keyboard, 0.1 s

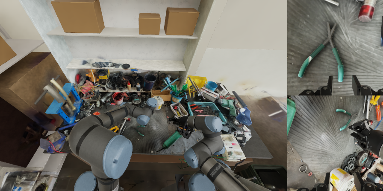R 218 726 411, -44 76 48, -74 -61 30, 41. L 13 911 499, -18 98 3, 2 -3 100, 35. Camera 985, 1 74 67, 100 -2 0

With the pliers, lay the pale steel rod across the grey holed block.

-
